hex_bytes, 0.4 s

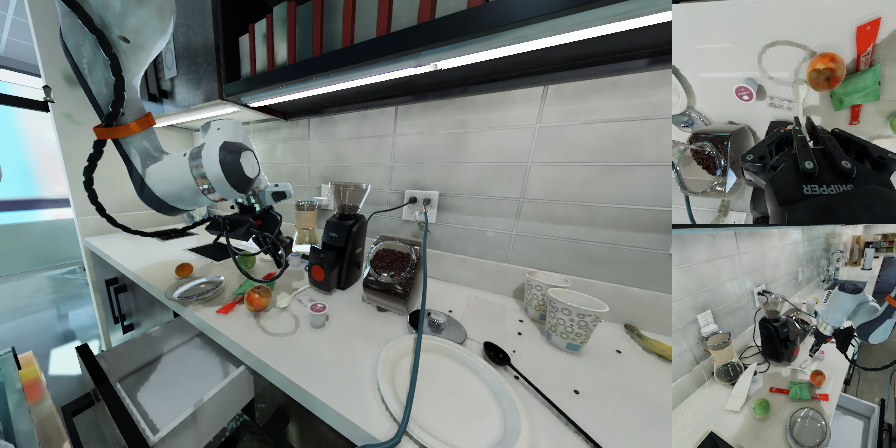R -134 228 527, 27 93 26, -83 8 56, 15. Camera 355, 1 21 98, 100 -4 0

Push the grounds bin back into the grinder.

65B6DD8E47B76EF826D45
